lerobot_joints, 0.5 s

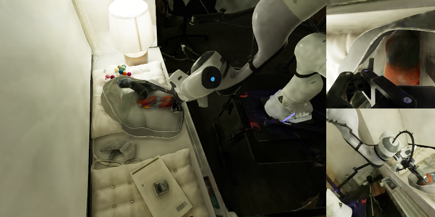R joints 24 19 -26 -134 -57 161 51, 567 -46 99, 30 -39 -87, 3 92 -40, 78. Camera 632 432 756, -3 -55 -84, -100 5 0
{"j1.pos": 24.5, "j2.pos": 18.5, "j3.pos": -26.5, "j4.pos": -133.6, "j5.pos": -57.4, "j6.pos": 161.3, "j7.pos": 51.3, "grip.pos": 88}

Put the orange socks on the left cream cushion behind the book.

{"j1.pos": 23.5, "j2.pos": 21.0, "j3.pos": -26.3, "j4.pos": -131.9, "j5.pos": -57.7, "j6.pos": 163.6, "j7.pos": 51.8, "grip.pos": 42}
